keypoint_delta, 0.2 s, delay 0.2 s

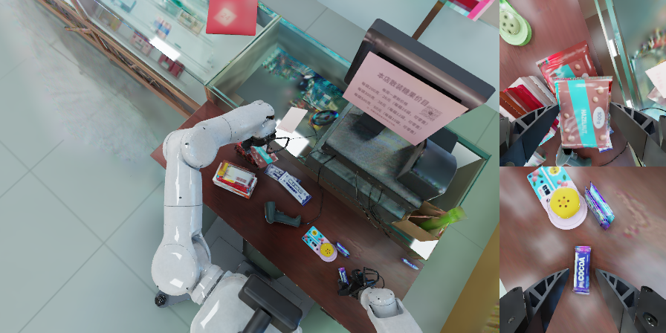R 390 1257 -91, -16 95 28, 96 8 26, 45. L 37 1130 440, 0 100 0, 88 0 48, 86. Camera 1276, 0 95 30, 100 0 0

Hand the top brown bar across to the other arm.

R500474498496500500505500502 L500487499487500492515500508
